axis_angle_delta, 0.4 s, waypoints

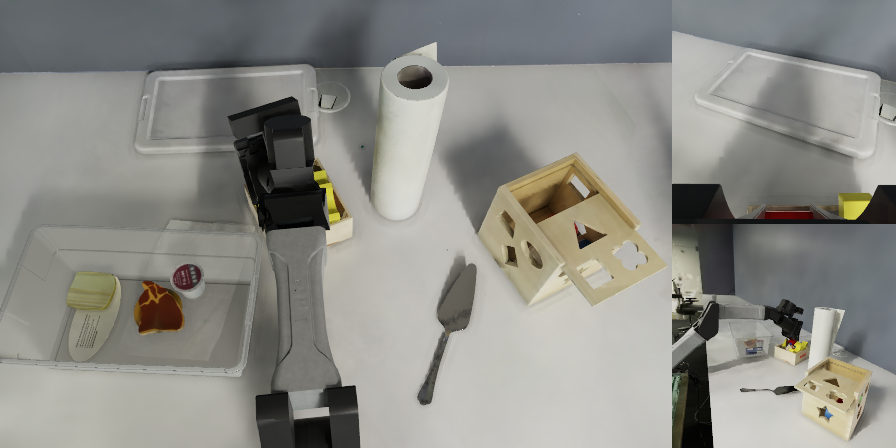R 644 96 80, 78 37 -50, 40 -91 -4, 36. Camera 142 -8 780, 51 0 -86, -2 -100 -1

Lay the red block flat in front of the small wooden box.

position: -2.7 -0.7 10.6; rotation: 0.08 -0.99 -0.14 8.9; gripper: 3.0
